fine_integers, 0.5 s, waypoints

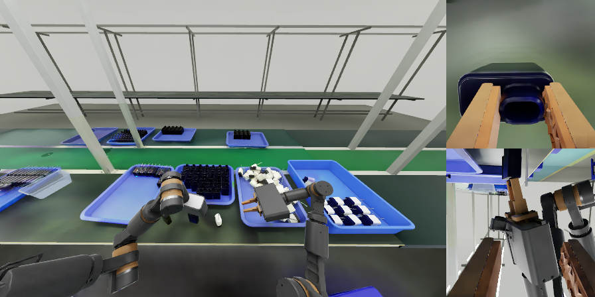R 409 -93 131, -9 96 -26, -100 -9 0, 26. L 411 130 85, 23 -5 -97, -26 -96 -1, 17. Base. Camera 96 0 613, 85 0 -53, 1 -100 0
40920,-9316,13137,-14728,13482,11306,2578,41065,12961,8510,30688,-4156,3747,1713,0,0,0

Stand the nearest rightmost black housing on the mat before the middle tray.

40926,-9325,13147,-14706,13482,11293,2644,41091,13115,7103,30721,-4142,3779,1192,-1,1,-4
